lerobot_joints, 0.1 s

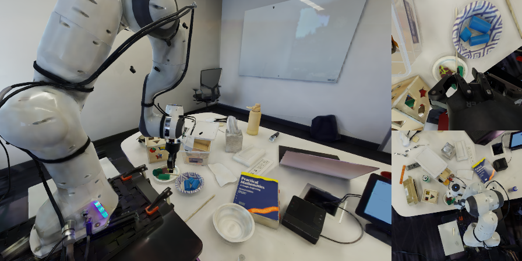R joints -16 35 17 -145 -44 167 -90, 364 88 84, -12 3 -99, -74 -67 8, 42. Camera 0 -485 631, 62 65 -44, 72 -70 -2
{"j1.pos": -15.8, "j2.pos": 35.4, "j3.pos": 17.2, "j4.pos": -144.9, "j5.pos": -44.2, "j6.pos": 167.5, "j7.pos": -90.0, "grip.pos": 48}

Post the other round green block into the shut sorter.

{"j1.pos": -15.7, "j2.pos": 36.6, "j3.pos": 17.1, "j4.pos": -144.3, "j5.pos": -44.3, "j6.pos": 168.6, "j7.pos": -90.3, "grip.pos": 48}
